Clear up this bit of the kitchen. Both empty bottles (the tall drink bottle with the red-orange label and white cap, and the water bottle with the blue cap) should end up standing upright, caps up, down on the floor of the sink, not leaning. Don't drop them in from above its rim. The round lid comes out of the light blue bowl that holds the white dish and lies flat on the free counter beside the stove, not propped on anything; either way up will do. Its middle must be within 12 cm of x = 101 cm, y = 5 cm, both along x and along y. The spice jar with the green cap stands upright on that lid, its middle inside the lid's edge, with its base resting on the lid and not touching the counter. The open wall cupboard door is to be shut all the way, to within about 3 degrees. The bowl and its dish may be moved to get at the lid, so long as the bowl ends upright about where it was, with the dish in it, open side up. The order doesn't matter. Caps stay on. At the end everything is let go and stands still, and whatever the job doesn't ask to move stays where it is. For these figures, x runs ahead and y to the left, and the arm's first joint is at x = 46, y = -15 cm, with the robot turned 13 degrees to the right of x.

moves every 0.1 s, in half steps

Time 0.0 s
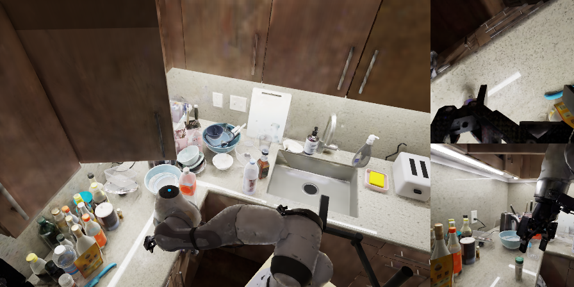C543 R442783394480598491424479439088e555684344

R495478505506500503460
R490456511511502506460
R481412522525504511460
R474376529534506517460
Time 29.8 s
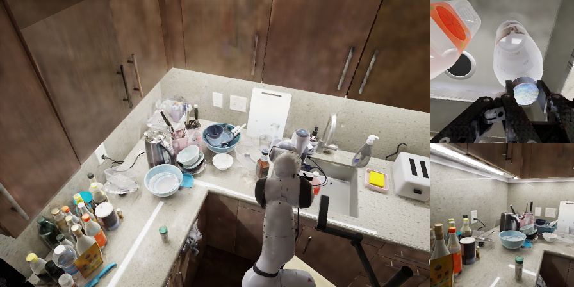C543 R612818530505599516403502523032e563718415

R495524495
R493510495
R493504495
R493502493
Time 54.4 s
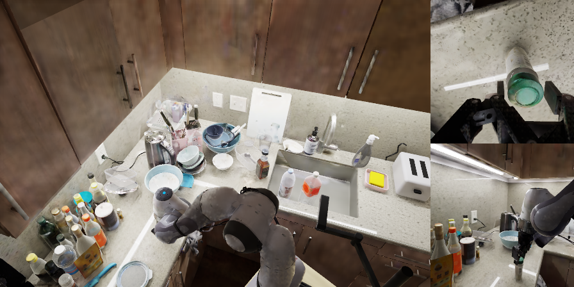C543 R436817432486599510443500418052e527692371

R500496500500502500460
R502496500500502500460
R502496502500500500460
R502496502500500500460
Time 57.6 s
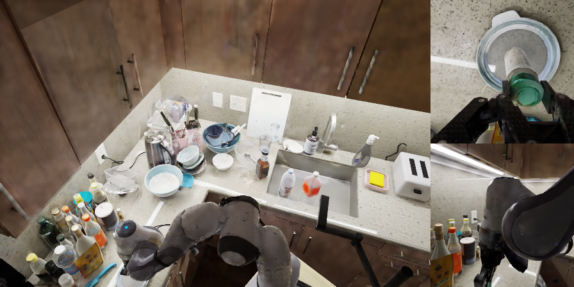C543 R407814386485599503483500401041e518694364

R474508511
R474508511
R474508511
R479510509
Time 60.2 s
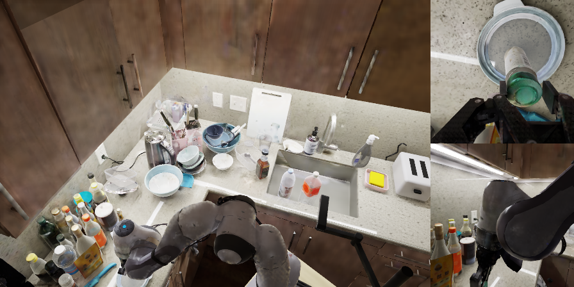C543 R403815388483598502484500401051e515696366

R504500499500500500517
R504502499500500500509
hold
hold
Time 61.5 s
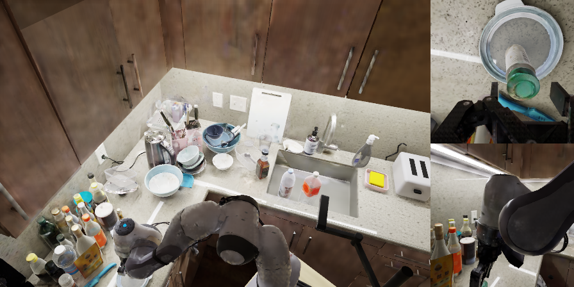C543 R403811388482598504484501401065e518695364

R496412497
R496424497
R498454498
R496480497
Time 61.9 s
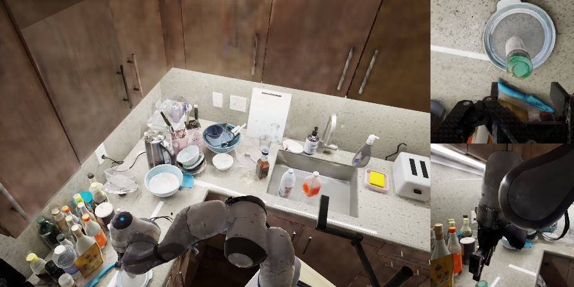C543 R403800388481598505483502401065e522692362

R496496497495498495500
R494500497495498495500
R492500497
R490498499
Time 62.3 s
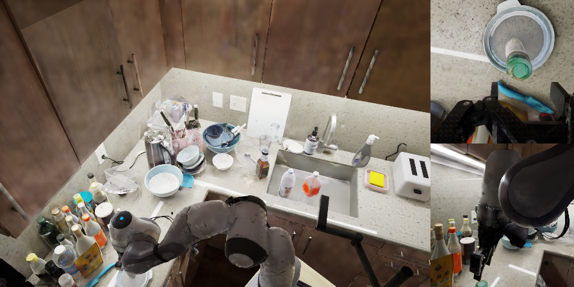C543 R404800388483598504484501401065e523692362

R490500499
R490502501
R492506501
R494506499
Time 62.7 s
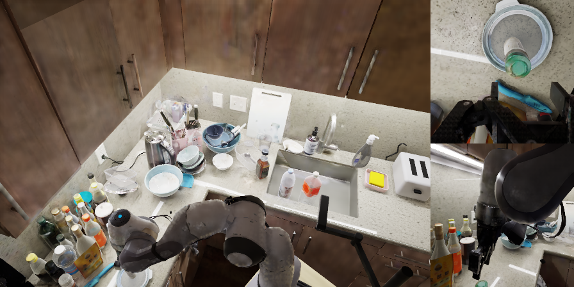C543 R403799388483599502484500401065e522692362

R496504499
hold
hold
hold
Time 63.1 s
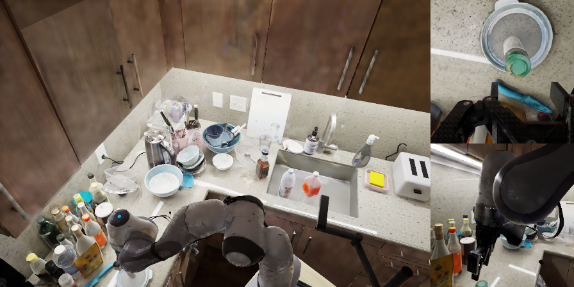C543 R402800388483599502484499401065e521693363

hold
hold
hold
hold
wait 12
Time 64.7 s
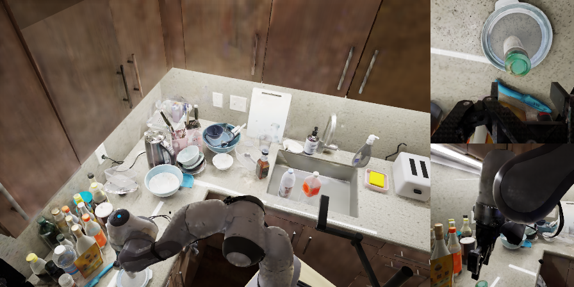C543 R402799388483599502484500401065e521693363

hold
hold
hold
hold
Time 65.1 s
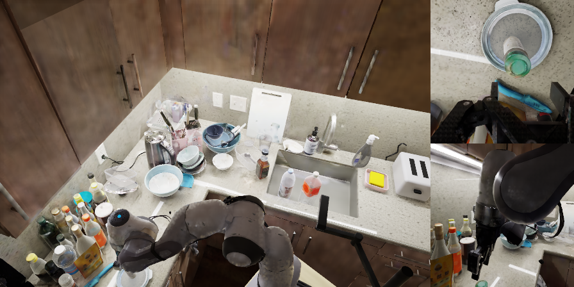C543 R402799388484599502484500401065e521693363

hold
hold
hold
hold
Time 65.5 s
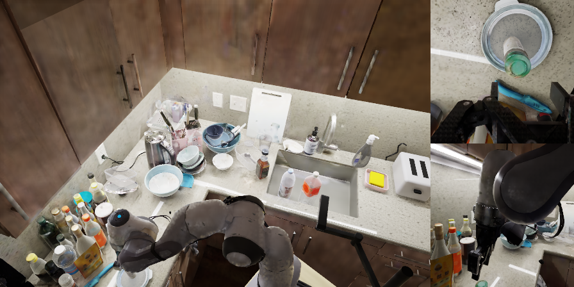C543 R402800388484599502484500401065e521692363

done
